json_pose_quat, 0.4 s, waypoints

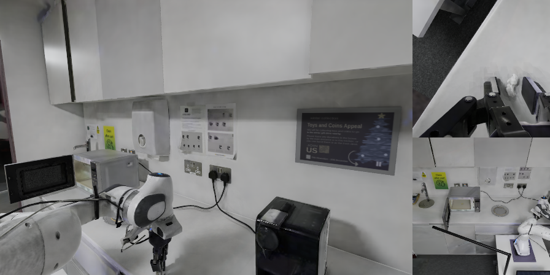R -237 -304 15, 1 3 -100, 58 -82 -1, 30. Camera -759 83 554, 63 -77 -13, -78 -63 -1
{"arm": {"position": [-0.237, -0.304, 0.015], "rotation": [0.011, -0.953, -0.303, -0.011], "gripper": 0.030}}

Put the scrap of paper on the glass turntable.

{"arm": {"position": [-0.235, -0.306, 0.012], "rotation": [0.001, -0.952, -0.305, -0.005], "gripper": 0.000}}
